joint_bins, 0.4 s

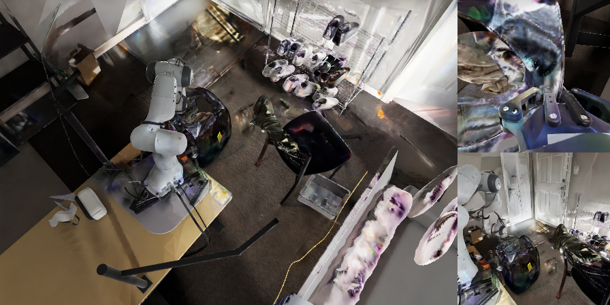R joints 30 58 5 -119 -6 168 -53, 358 296 -212, -16 -3 -99, -99 -6 16, 6. Camera -357 -661 1504, 38 29 -88, 61 -79 1

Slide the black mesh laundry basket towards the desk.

151 136 117 112 129 164 143 0
